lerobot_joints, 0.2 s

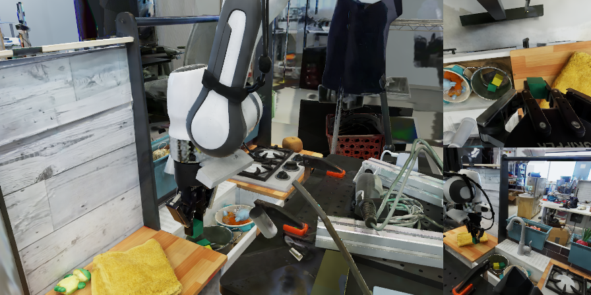R joints 18 46 -2 -123 3 169 17, 506 148 193, 0 0 -100, 6 100 0, 29. Camera 80 676 646, 52 -77 -37, -83 -56 0
{"j1.pos": 18.2, "j2.pos": 45.8, "j3.pos": -1.8, "j4.pos": -123.2, "j5.pos": 3.0, "j6.pos": 169.0, "j7.pos": 17.2, "grip.pos": 33}

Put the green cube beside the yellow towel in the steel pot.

{"j1.pos": 10.3, "j2.pos": 47.1, "j3.pos": 0.2, "j4.pos": -122.7, "j5.pos": 2.5, "j6.pos": 168.4, "j7.pos": 9.4, "grip.pos": 0}
